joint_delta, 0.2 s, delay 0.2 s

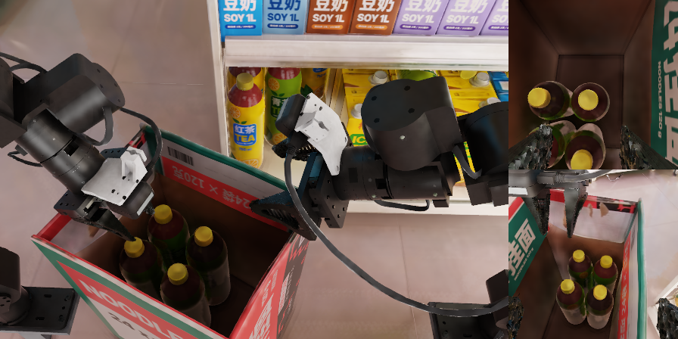R joints 89 76 86 -38 13 7, 47 -23 489, 25 85 -47, 96 -28 -1, 87. L joints -69 69 81 -75 22 41, 36 156 395, -20 -52 -83, -91 42 -4, 45. Camera -267 -15 925, 60 2 -80, 4 -100 0

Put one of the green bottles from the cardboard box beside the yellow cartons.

R572441460478517498505 L456528405599401471499
